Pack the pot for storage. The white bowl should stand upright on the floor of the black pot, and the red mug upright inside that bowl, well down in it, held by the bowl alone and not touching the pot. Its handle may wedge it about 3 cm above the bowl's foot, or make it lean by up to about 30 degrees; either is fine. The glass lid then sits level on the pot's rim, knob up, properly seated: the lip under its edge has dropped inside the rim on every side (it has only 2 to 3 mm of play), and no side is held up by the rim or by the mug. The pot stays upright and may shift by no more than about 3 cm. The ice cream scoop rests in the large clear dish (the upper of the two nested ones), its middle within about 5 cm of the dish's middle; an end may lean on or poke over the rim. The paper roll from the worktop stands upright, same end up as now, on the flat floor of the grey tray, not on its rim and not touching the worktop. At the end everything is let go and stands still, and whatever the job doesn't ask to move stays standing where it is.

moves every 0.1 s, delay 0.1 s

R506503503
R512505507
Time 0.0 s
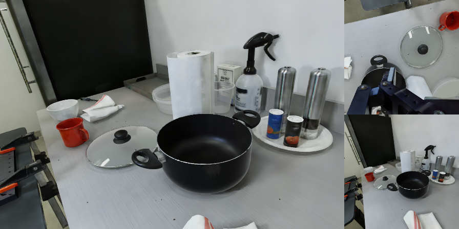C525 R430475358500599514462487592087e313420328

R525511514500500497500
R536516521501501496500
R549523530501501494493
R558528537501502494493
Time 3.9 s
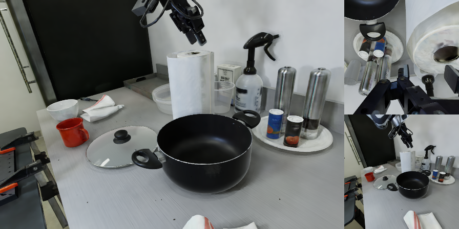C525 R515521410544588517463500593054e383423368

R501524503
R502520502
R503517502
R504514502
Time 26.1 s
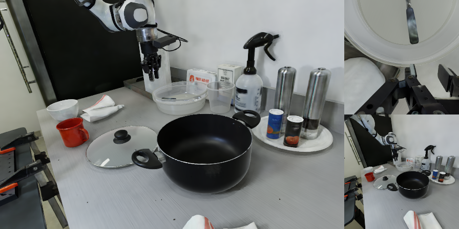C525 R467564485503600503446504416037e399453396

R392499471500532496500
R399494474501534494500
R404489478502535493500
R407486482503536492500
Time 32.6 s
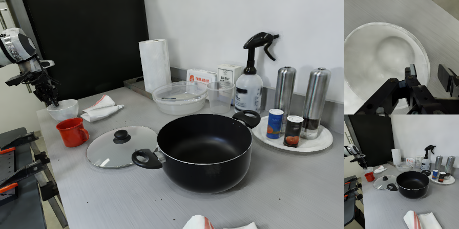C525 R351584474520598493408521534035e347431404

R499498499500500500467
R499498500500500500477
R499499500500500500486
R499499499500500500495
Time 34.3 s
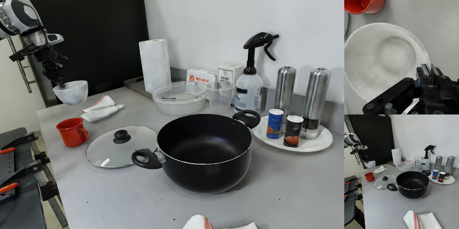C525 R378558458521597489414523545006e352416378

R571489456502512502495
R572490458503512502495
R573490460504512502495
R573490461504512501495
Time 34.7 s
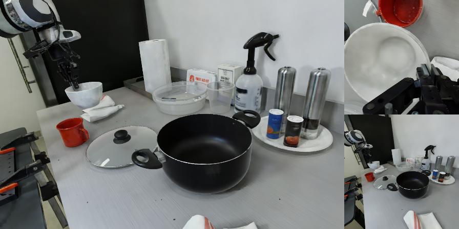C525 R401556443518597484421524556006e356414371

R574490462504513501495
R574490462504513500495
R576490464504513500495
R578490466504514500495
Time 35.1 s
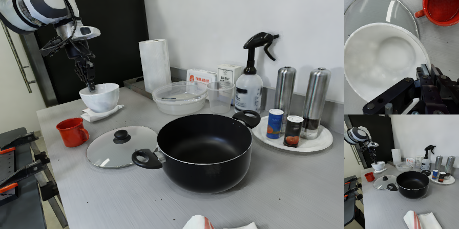C525 R422554428515597482430523568006e360414367

R580491467503514500495
R582493467503514500495
R584495466502514500495
R585496465501513501495
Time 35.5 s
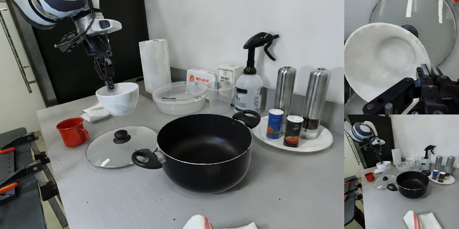C525 R444551414513598483442521579006e365415365

R585497464500513501495
R586497464500512501495
R587498464500511500495
R588498464500511500495
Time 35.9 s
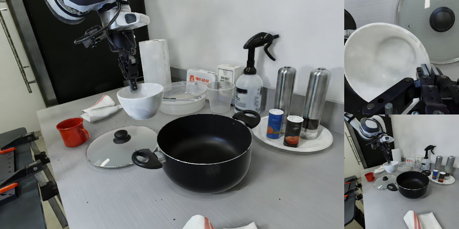C525 R466549401510598482455521587006e373418368

R588499464500511500495
R583501467500510500495
R579503470500509500495
R568506476500505500495
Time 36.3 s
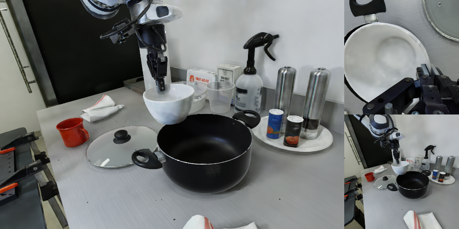C525 R488547388507598480466521592006e384424371

R560509480
R546511488
R536512493
R525510499
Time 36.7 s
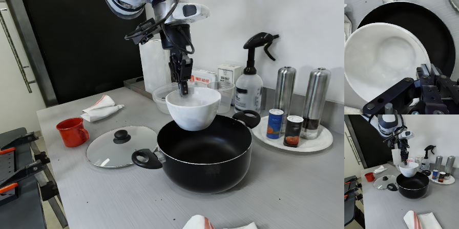C525 R501549381506598479470522593006e392431373

R518506502
R513503503
R511502503
R511501502
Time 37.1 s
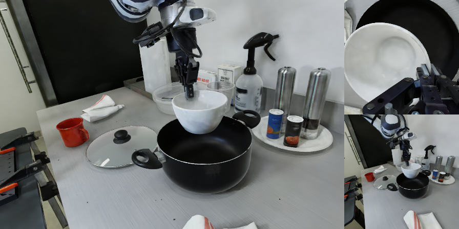C525 R504551381506597479470522593006e395433374

R510501501
R509502501
R507502500
R504502500
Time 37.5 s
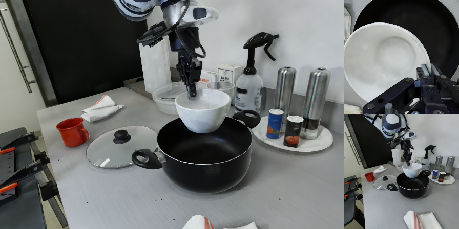C525 R506550381507598480469521593006e396434374

hold
hold
hold
R498499500
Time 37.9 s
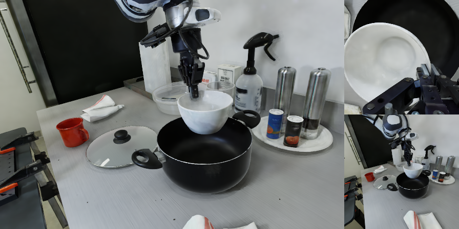C525 R507551381507598480469521593006e397435375

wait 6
R498505500
R497511499
R496523499
R497533499
R499543500
R502549500
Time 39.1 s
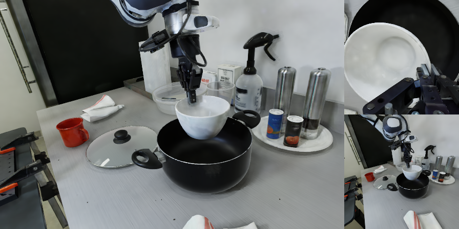C525 R505556381505598480468521593006e398436375

R504550500
R505549500
R505543500
R506538501
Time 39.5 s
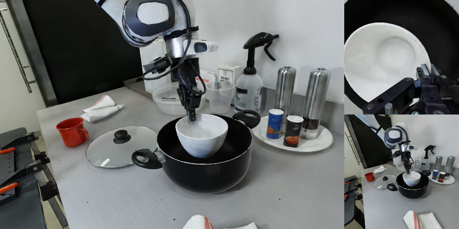C525 R504570381505598480468521592006e402442377

R507529501
R508523502
R508518502
R508516502
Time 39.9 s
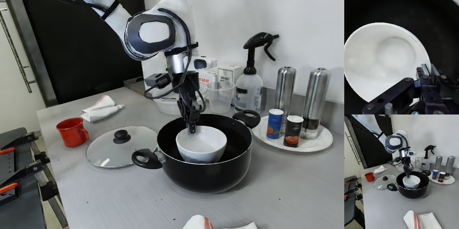C525 R504578380505598480468521592006e405446379

R508515502
R508515501
R508512501
R507510501
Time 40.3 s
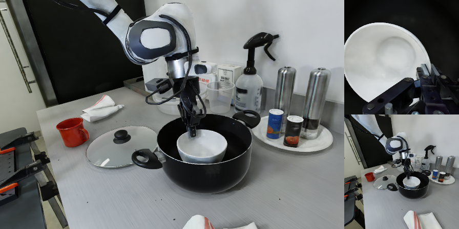C525 R504581380505598480467521592006e406448379

R507507502
R507505502
R507505502
R506505501
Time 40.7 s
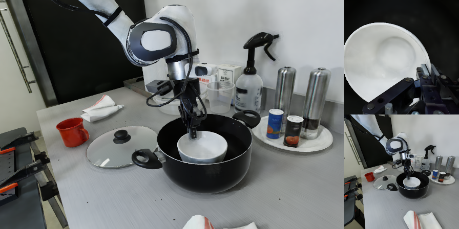C525 R504582381505598480468521592006e407449379

R505505501
R503504500
R502504500
R500504500
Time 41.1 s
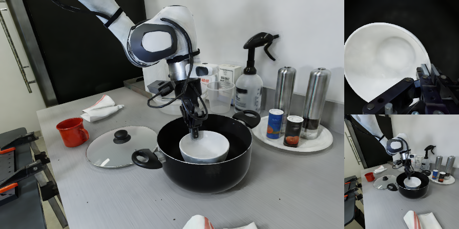C525 R506582381507598480469521593006e407449379

R499504500
R499504500
R499504500
R499504500
R499503500
R499503500
R499503500
R499503500
R499503500
R499503500500500500517
R499503500500500500517
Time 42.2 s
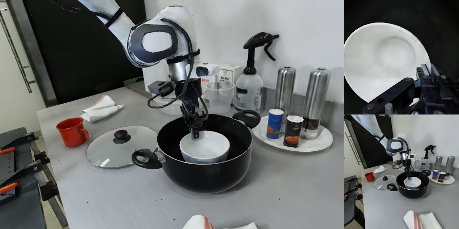C525 R506582381507598480469521593006e407450379

R499503499500500501515
R500498499500500501506
R500487501
R500479502
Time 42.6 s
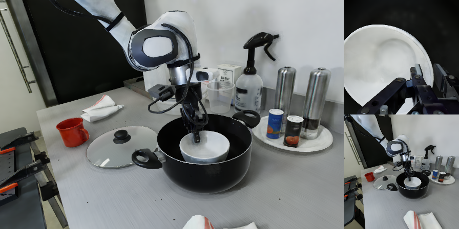C525 R506585380507598480469521593022e408451379

R498471501
R494465500
R486454501
R478445502
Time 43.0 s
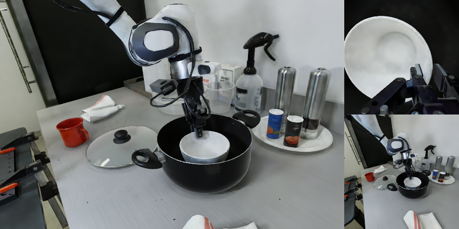C525 R508580382508598481470520593022e407449379

R460444507499498502500
R443446510498497502500
R423456514499494503500
R408466517500493504500
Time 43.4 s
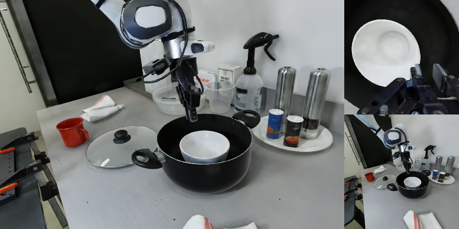C525 R503567386508598483468519593022e400439378

R400476518501491504500
R398483518502490503500
R398488518503490502506
R399491519503489502506
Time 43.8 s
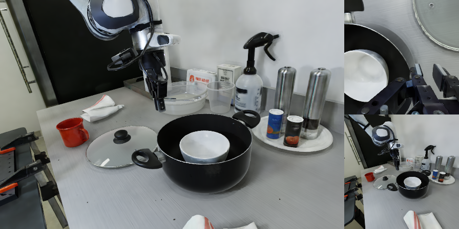C525 R479563395506599484459517590023e386427375

R400491520504489501505
R401491520504488501500
R402491520505488501500
R403491520505488502500
